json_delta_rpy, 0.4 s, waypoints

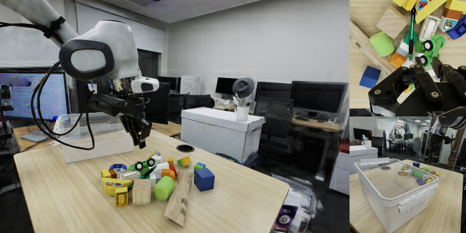R 494 -219 150, 21 -2 -98, 10 99 0, 26. Camera 147 -606 371, 79 57 -24, 60 -80 5

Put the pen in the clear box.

{"arm": {"position": {"x": 7.9, "y": -19.6, "z": -14.9}, "rotation": {"roll": -0.3, "pitch": -3.2, "yaw": -1.3}, "grip": 0.30}}
